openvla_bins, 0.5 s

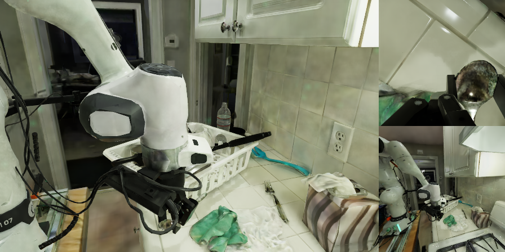R -45 216 530, 0 90 43, -81 -25 52, 38. Camera 462, 0 -94 -34

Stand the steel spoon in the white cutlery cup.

181 59 119 88 114 100 0
